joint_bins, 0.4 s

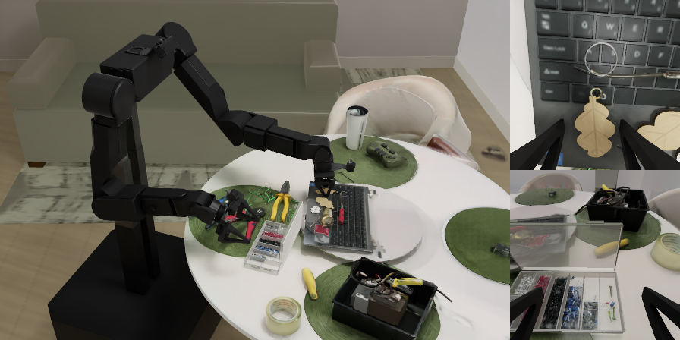R joints 4 5 -1 -105 -6 1 31, 448 -223 121, 94 2 -34, 2 -100 -1, 99. L joints 46 7 -7 44 0 26 -82, 596 132 60, 14 4 -99, 27 -96 0, 55. Camera 909 -1469 1244, -28 78 -56, 94 34 0

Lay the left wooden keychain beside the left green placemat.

128 128 128 128 128 128 128 252 127 128 128 129 128 128 129 34
